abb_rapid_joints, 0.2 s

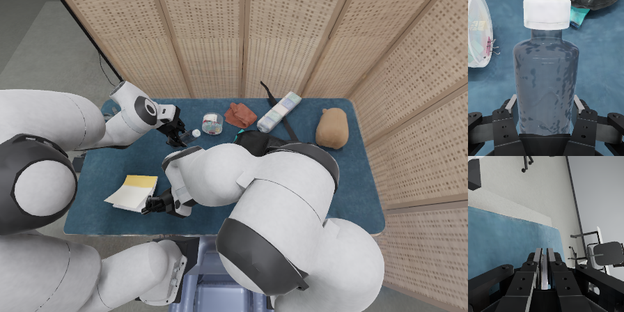R joints 34 29 24 -131 108 128 81, 179 320 104, -40 86 -33, 14 41 90, 6. L joints 26 16 -22 -131 -28 135 72, 500 214 105, -8 -44 -89, -100 2 8, 49. Camera 132 -37 857, 37 3 -93, 5 -100 -1
T_ROB_R: MoveAbsJ [33.6,28.6,23.6,-130.7,108.2,128.4,81.2], vmax, fine, tool0;
T_ROB_R: g_MoveTo 6.1;
T_ROB_L: MoveAbsJ [26.3,15.9,-21.8,-130.9,-28.3,134.7,72.0], vmax, fine, tool0;
T_ROB_L: g_MoveTo 49.2;

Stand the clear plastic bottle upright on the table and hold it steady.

T_ROB_R: MoveAbsJ [35.9,29.1,23.3,-131.0,112.2,133.9,75.1], vmax, fine, tool0;
T_ROB_R: g_MoveTo 27.5;
T_ROB_L: MoveAbsJ [30.6,20.5,-22.1,-125.4,-33.1,126.9,80.1], vmax, fine, tool0;
T_ROB_L: g_MoveTo 9.1;
